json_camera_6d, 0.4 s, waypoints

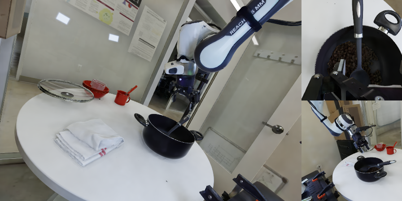R 144 24 672, 2 84 55, 72 37 -59, 88. Camera 336, 40 -89 -23
{"arm": {"position": [0.144, 0.024, 0.672], "rotation": [0.698, -0.403, 0.592, 0.716, 0.374, -0.589], "gripper": 0.088}}

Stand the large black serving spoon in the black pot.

{"arm": {"position": [0.144, 0.021, 0.674], "rotation": [0.699, -0.394, 0.597, 0.715, 0.370, -0.593], "gripper": 0.088}}
